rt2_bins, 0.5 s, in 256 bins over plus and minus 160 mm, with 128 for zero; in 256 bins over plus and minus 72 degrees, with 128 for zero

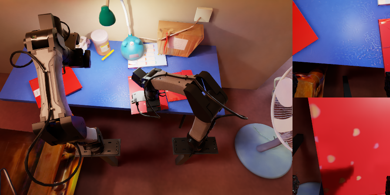R 216 -35 52, 9 -4 -100, 99 11 8, 93. L 274 271 309, 43 -2 -90, -1 -100 2, 94. Camera -197 2 884, 47 -1 -88, -2 -100 0

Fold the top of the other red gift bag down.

0 128 128 128 128 128 128 1 128 128 128 128 128 128 0
